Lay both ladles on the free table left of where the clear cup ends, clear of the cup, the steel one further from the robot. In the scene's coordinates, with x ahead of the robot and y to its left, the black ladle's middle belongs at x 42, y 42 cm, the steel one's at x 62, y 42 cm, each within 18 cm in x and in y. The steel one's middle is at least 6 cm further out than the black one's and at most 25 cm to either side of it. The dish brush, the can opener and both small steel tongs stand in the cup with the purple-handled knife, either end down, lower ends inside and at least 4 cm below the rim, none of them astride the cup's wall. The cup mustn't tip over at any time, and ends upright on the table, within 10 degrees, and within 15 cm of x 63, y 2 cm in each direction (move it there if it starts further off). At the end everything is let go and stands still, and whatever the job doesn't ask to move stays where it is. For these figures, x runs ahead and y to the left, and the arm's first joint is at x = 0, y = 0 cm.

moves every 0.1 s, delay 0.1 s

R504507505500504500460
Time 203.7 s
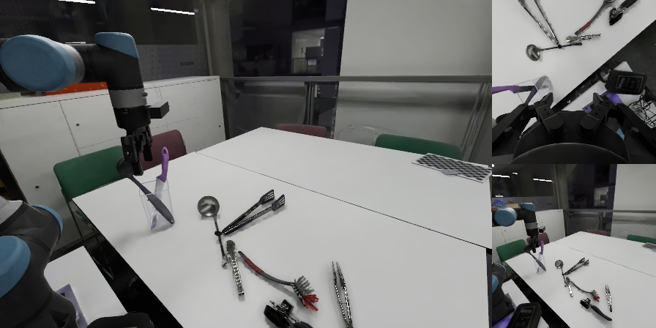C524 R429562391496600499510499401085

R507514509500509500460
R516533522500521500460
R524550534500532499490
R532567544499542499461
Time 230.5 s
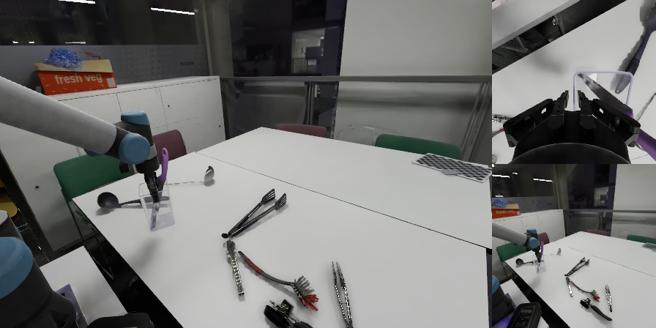C524 R411611432500600500462500592014

R500502500500500500494
R500499500
R500496500
R500488500
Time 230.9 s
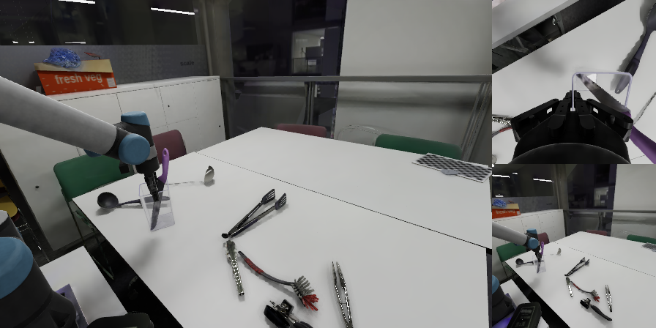C524 R411611432500600501462499592003

R500480500
R500475501
R501472501
R501475501
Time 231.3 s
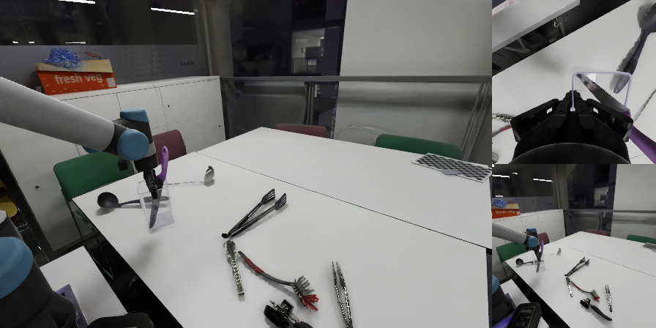C524 R410608432500600500462500592003

R501479501
R501485501
R501490502
R502494502
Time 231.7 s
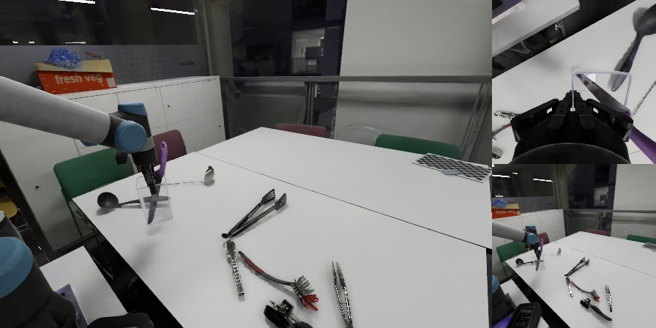C524 R410603432500600500462500592003

R502496502
R502497502
R501498502
R501498502
R501499501
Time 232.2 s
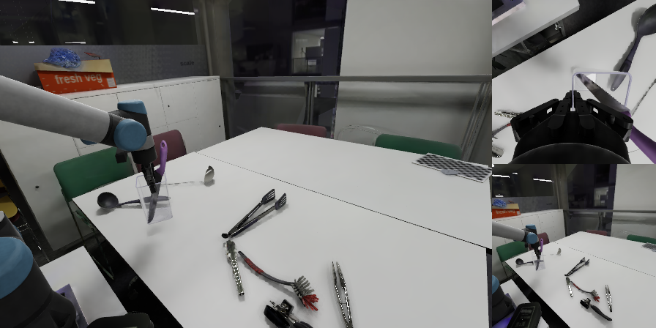C524 R411602432500600500462500592003

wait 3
R507500502500503500497
R514501504500507500497
R532502510499516500497
R548504515499524500497
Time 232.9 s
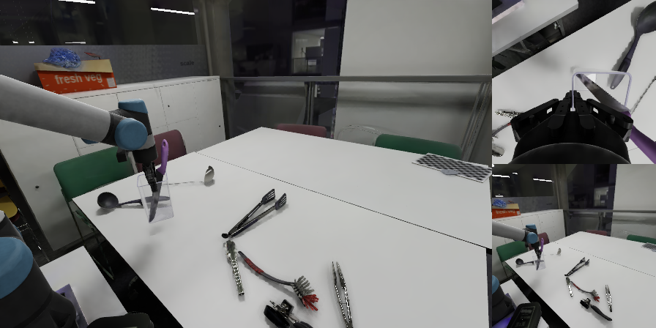C524 R412602433500600501464499593003

R562506520499531500497
R571507522499535500497
R576508524500537500497
R578508524500539501497
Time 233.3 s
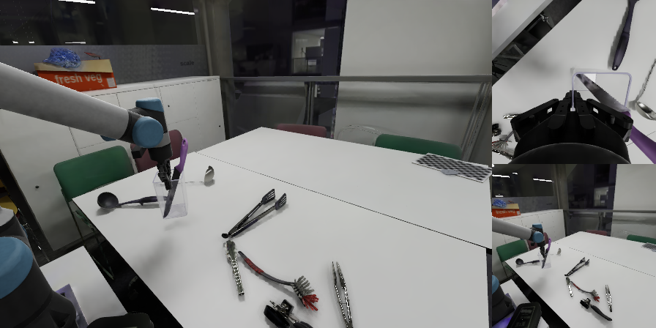C524 R425602437500600500486500599003

R568514520500534501497
R557520517500528501497
R539525511500519501497
R524528506500512500497
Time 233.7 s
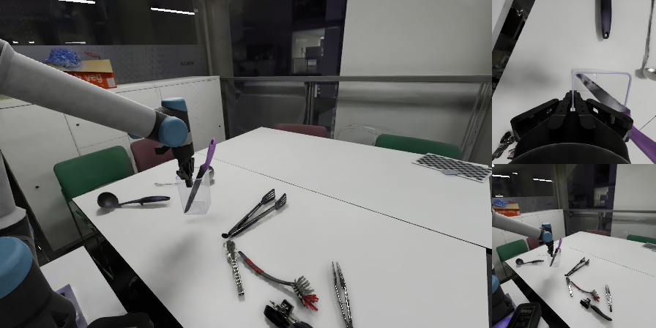C524 R442605442500600500514500599003

R513524503500506500497
R506519501499503500497
R502513500
R500509499
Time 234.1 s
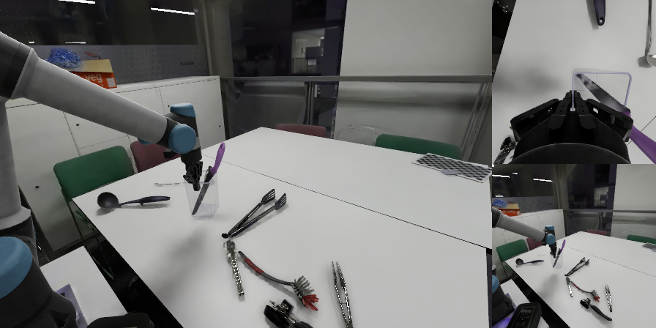C524 R446610444501600500521499598003

R499507499499501501526
R499506499500501501526
R499505499500501501526
R499504499500500501526
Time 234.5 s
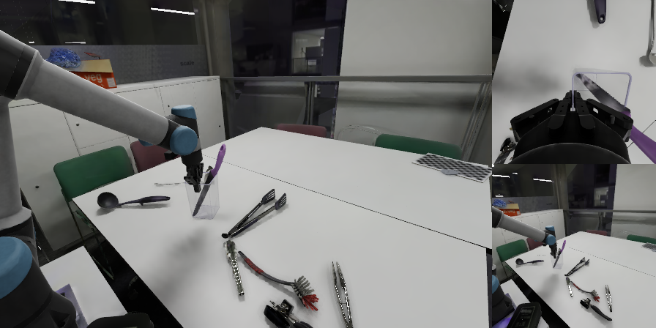C524 R447611444501600500522500598007

R499503499500500501518
R499501499
hold
hold
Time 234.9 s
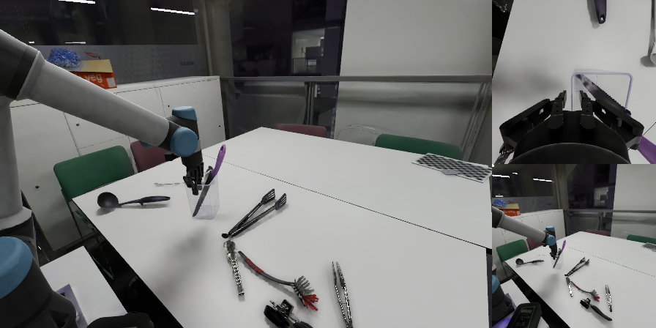C524 R446612444500600500522500598029

hold
R500492499
R500485500
R501466500
R501449500
R513446493500488499526
R524447486500477499526
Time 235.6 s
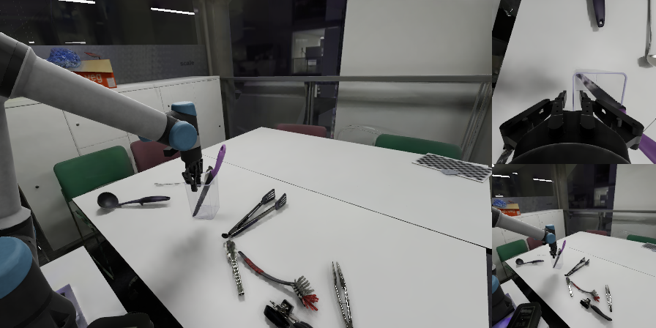C524 R446607443499600500522501598029

R546469472500464499526
R564490460501455499526
R572518455501449499516
R575540453501447499500
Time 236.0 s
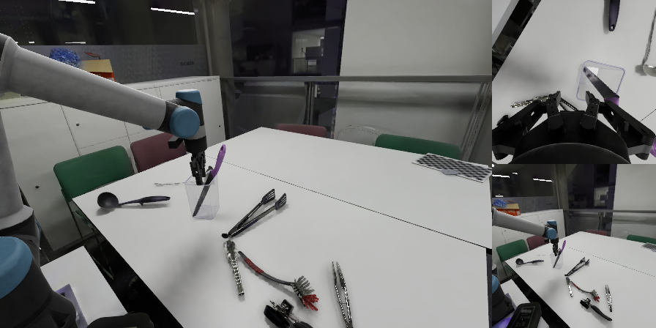C524 R455599437499600499496501600054

R568559458500447499500
R560572462500449499500
R549571469500455500500
R540567474500461500500
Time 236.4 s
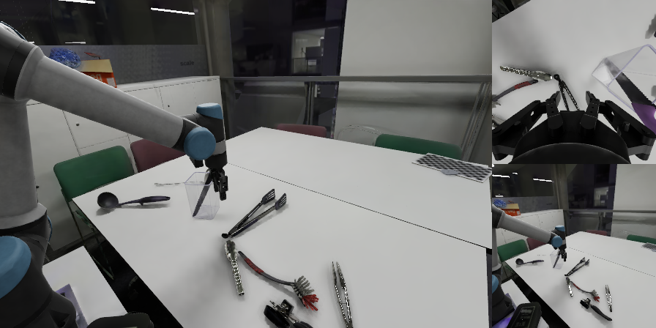C524 R472611427500600500454500589055

R529552480500470500500
R521540486500478500500
R513525491500486500500
R508515495500492500500
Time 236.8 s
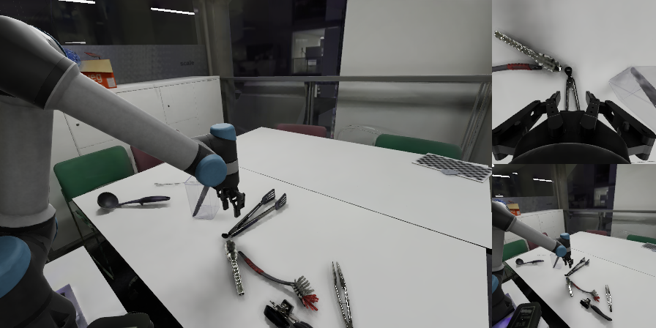C524 R480624422500600500431500573055

R505508498500496500500
R503504499
R502502500
hold
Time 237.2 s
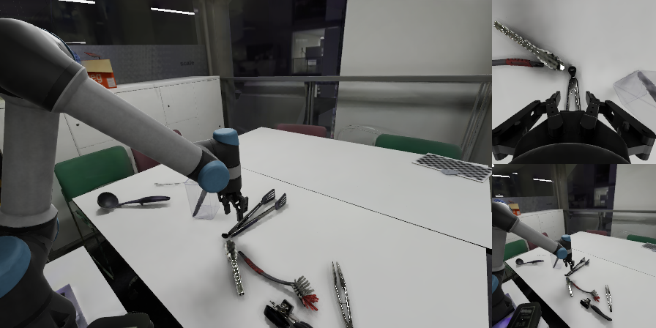C524 R481627421500600500428500569055

hold
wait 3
R500506500
R500513500
R499528500
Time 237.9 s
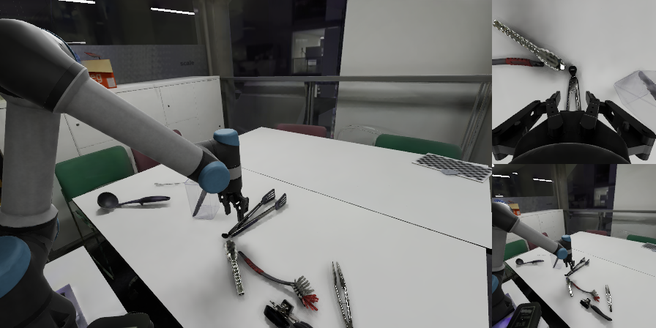C524 R481628421500600500428500569055

R499541499
R498547499
R498548499
R498538499
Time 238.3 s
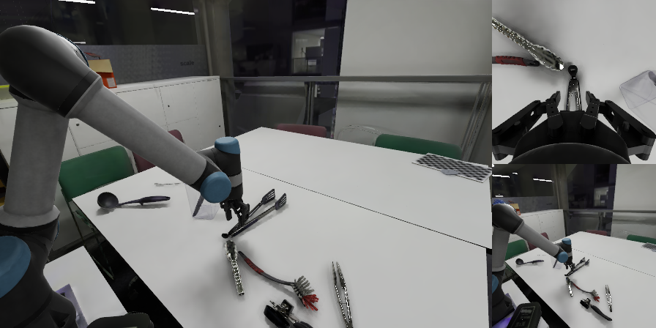C524 R482635421500600500428500569055

R498529499
R498519499500499500460
R498512499500499500460
R498507499500499500460
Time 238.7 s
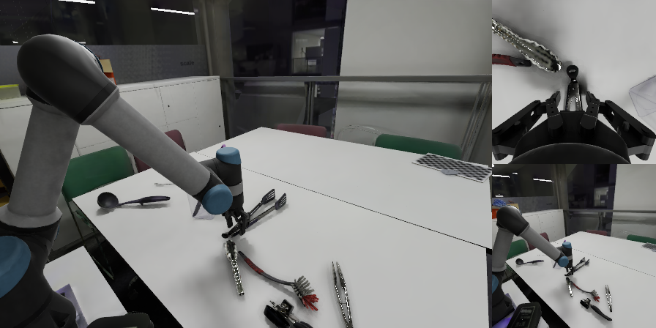C524 R482643421500600500428500569055

R498504499
R498503499500500500460
R498502499500500500470
R496500499499501500478
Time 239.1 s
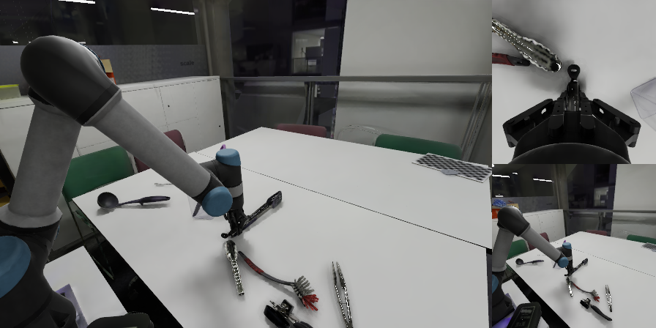C524 R482644421501600500427500569022

R495499499499501501478
R491498501499503501478
R488498502500504501490
R485498504500505500490
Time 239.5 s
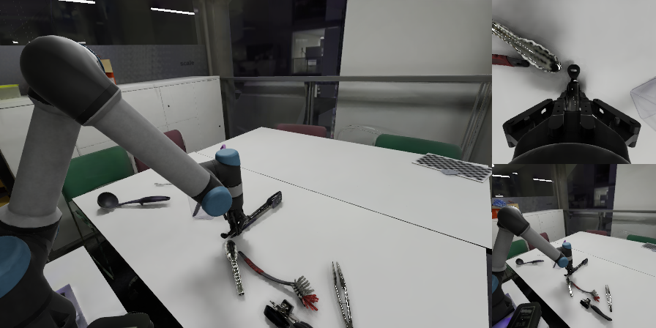C524 R481644421501600500428500569022

R484498505500506500490
R484498505500506500490
R485499505500506500490
R488499504500505500490
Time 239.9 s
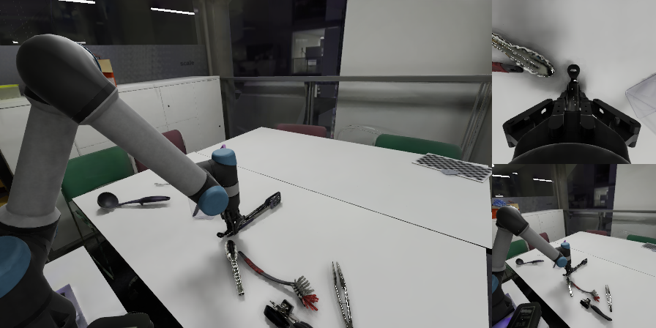C524 R478644422501600500431500573022

R490499504500504500490
R493499503
R495498502
R496499501500501500527
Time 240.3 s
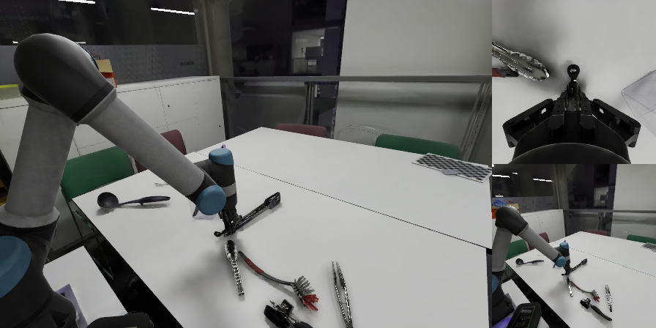C524 R476644423501600500434501575022

R497499500500500500527
R497499500500500500527
R498499500500500500527
R498499500500500500524
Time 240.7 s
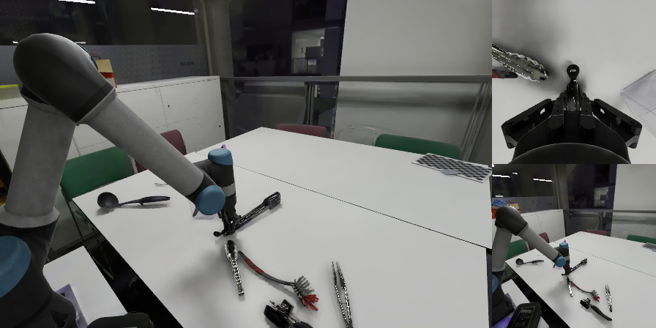C524 R475644423501600500434500575033

R500499501500500500509
hold
hold
hold
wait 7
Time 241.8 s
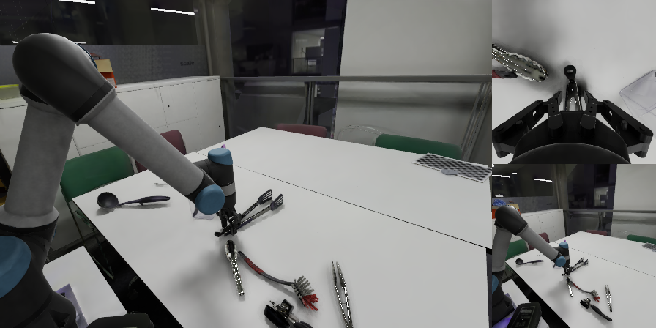C524 R475644423501600500434500575049

R499493499
R499486499
R500472497500502502500
R501460494501505503500
R503458486502514506491
R504459478503522510491
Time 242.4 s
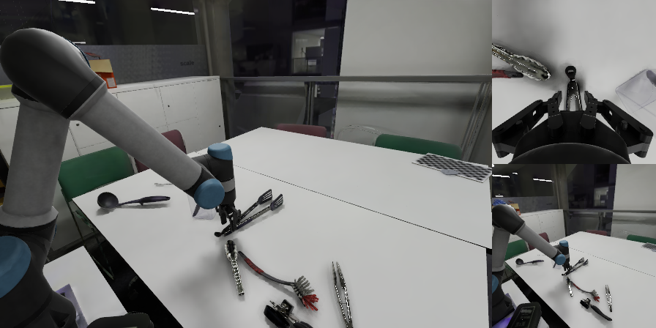C524 R475638423499600500436500576049

R506470466505533514491
R507480457506542518490
R508489451507549521500
R509494447507553523500
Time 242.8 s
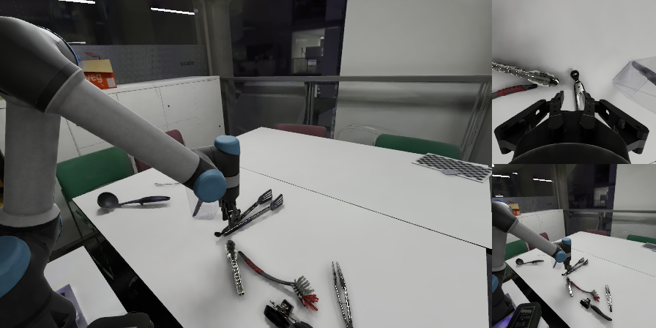C524 R476630415490599505456491589040

R510498443507556524500
R510499440507557525500
R511500432508557525500
R512500426508557525500
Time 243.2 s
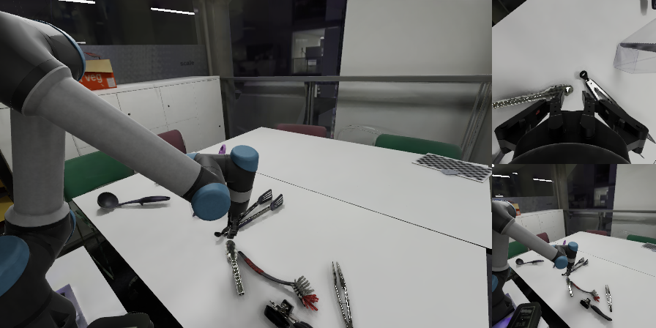C524 R479629402476595519503481598039

R514501417508557525500
R516501410508558525500
R517501405508558525500
R518501403508558525500
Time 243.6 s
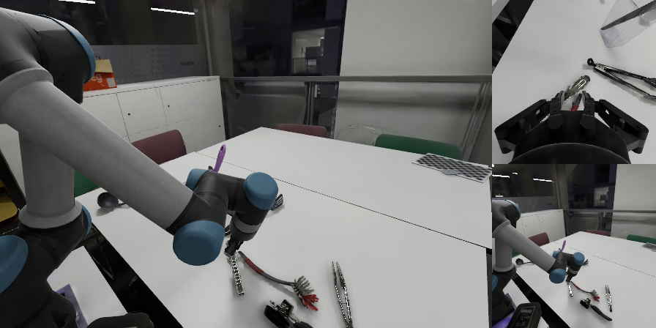C524 R483629383471588538551481584039

R516501412508557524500
R514502423508555524500
R509502444507546520500
R506502461506538517500
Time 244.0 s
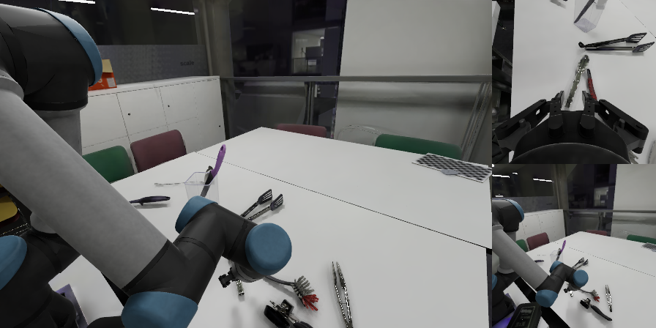C524 R487629361477579556587490549039

R502502477504525512500
R500502488503515508500
R499502494502508505500
R498503498501504503500
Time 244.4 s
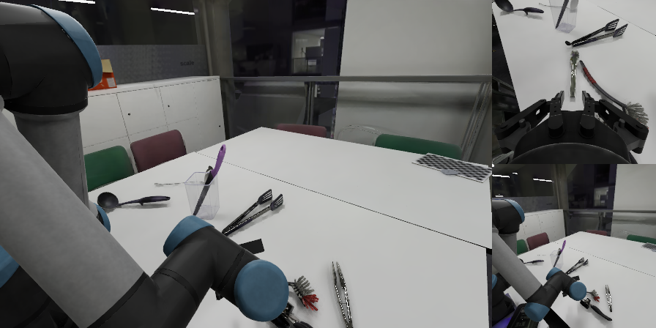C524 R489629354484575564597498526039

R498503499
R498503500
R498502500
R499502500
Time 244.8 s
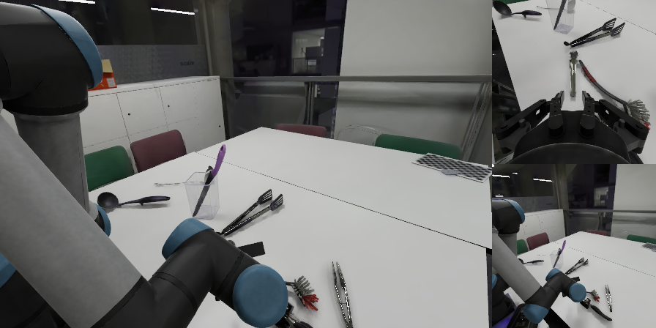C524 R489629354484574565597500524039

hold
hold
hold
hold
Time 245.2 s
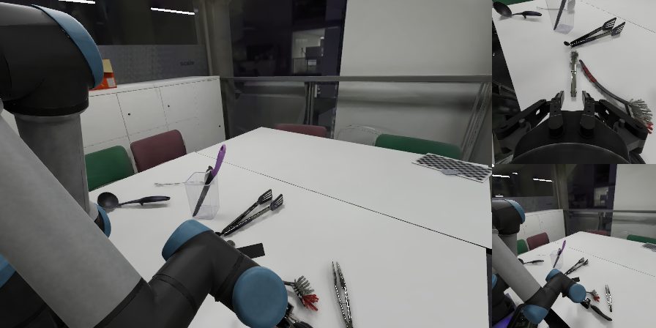C524 R488630354484574565597500523039

hold
R499504505
R498509509
R496521519
R493530528
R492535532
R492536533
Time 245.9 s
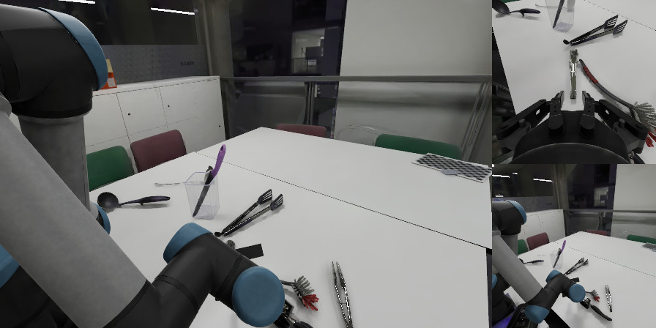C524 R488634357484574565597500523039

R493528526
R495521519
R496513513500500500460
R498508508500500500460
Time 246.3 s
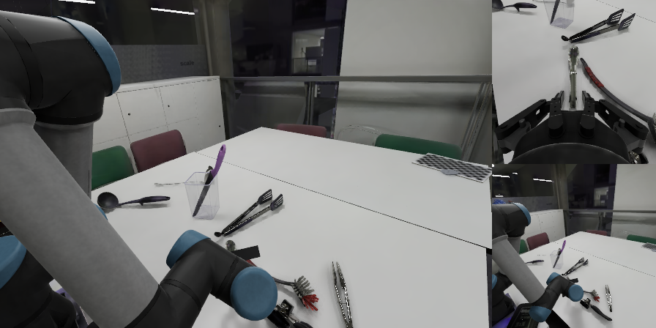C524 R486641364484574565597500523039

R499504505500500500460
R499502503
R499501502500500500471
R499501502500500500484
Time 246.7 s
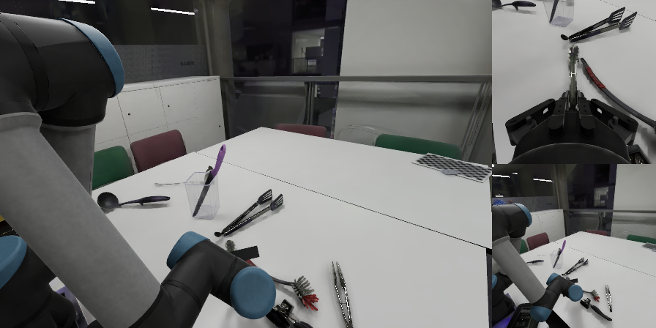C524 R486642365484574565597500523016

R499501501500500500484
R499501501500500500484
hold
hold
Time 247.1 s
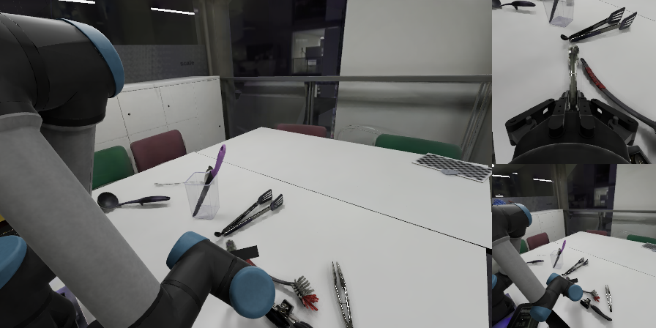C524 R486642365485574565597500523016

R499494500
R499488500
R498470503498498498490
R497453506496497496490
R492437516491493490490
R487426526486490484490
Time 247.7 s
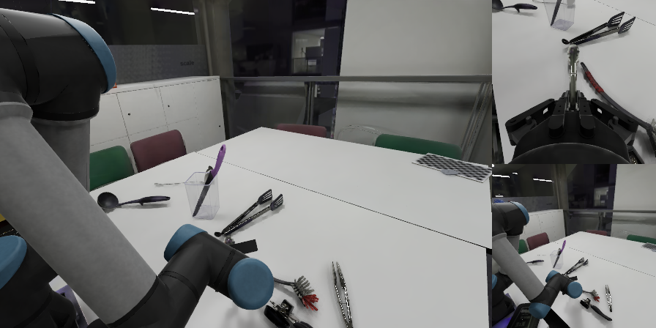C524 R485637366485575564597499524016

R480419538480486477490
R476415547475482472490
R473413554472480468490
R471411557470478466490
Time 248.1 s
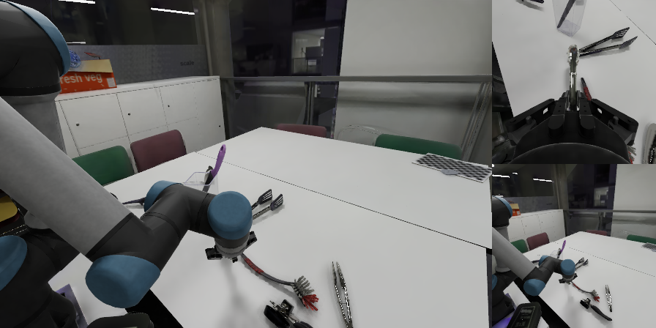C524 R481619374492586551593488536016

R470411560470478465490
R469411562471479465490
R467413564472479466490
R467414566473480467490
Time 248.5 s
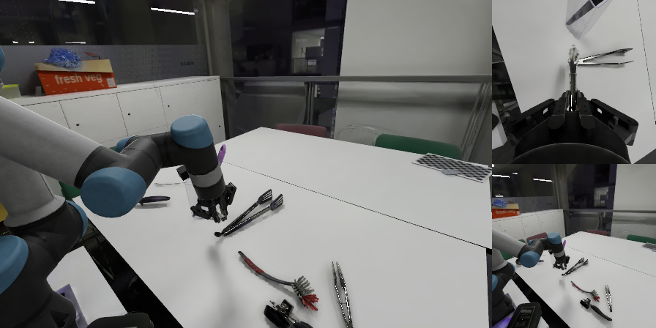C524 R474599389509596527579476557016

R466415569474481469490
R465417571475482470490
R464419574477483471490
R463420576478483472490
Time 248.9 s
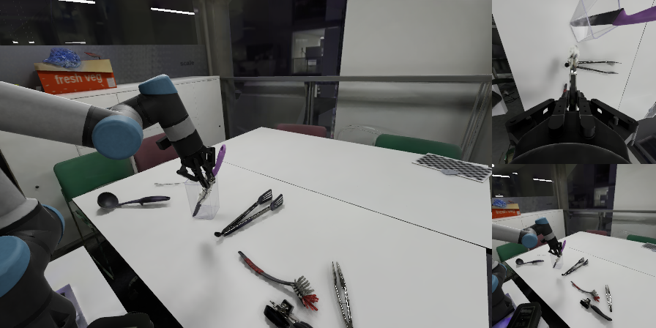C524 R466580405531595508561474575016

R462421578479483473490
R461423579479484474490
R462430578478484474490
R462437576478484474490
